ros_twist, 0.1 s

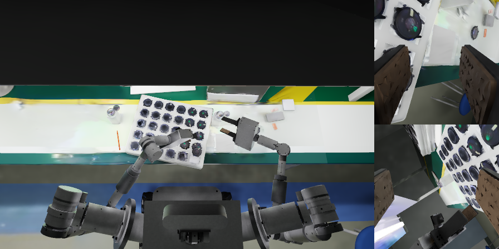R 414 -172 200, 49 82 -30, -52 0 -85, 64. L 358 -13 163, 26 -67 -70, 15 -68 71, 36. Camera 13 31 1369, 32 -2 -95, 0 -100 2

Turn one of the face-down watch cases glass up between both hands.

right_twist: {linear: {x: 0.000, y: 0.000, z: 0.000}, angular: {x: 0.00, y: 0.00, z: 0.00}}
right_gripper: {position: 0.064}
left_twist: {linear: {x: -0.012, y: 0.000, z: 0.012}, angular: {x: 0.21, y: -0.30, z: -0.30}}
left_gripper: {position: 0.070}
